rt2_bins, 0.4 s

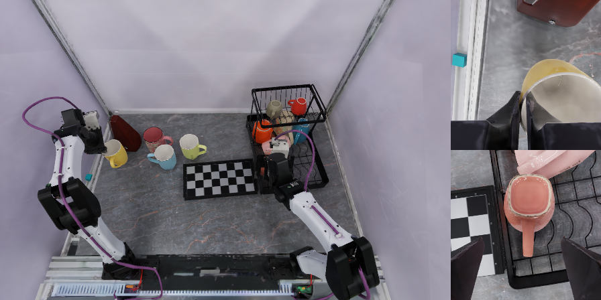R 347 -218 142, 82 -2 -58, -4 -100 -2, 87. L 426 458 154, 50 9 -86, 21 -98 2, 6. Camera -94 -40 981, 53 0 -85, 0 -100 0

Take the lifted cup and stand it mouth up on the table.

0 128 128 128 127 127 129 0 124 126 111 126 132 127 255
